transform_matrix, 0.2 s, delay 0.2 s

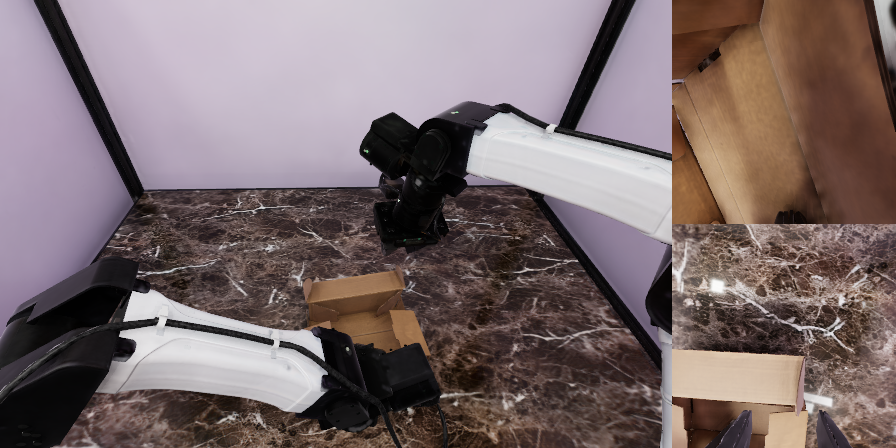R 334 -98 165, 26 11 -96, 18 -98 -6, 40. L 194 -37 14, 59 -12 -80, -77 19 -61, 0. Camera -87 1 580, 76 0 -65, 0 -100 -1
right matrix: 0.948 0.181 0.262 0.334 0.157 -0.982 0.108 -0.098 0.276 -0.061 -0.959 0.165; gripper: 0.040
left matrix: -0.220 -0.773 0.595 0.194 -0.975 0.186 -0.119 -0.037 -0.018 -0.606 -0.795 0.014; gripper: 0.000

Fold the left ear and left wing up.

right matrix: 0.967 0.173 0.186 0.326 0.165 -0.985 0.059 -0.109 0.193 -0.027 -0.981 0.153; gripper: 0.038
left matrix: -0.216 -0.779 0.588 0.196 -0.976 0.188 -0.110 -0.036 -0.025 -0.598 -0.801 0.009
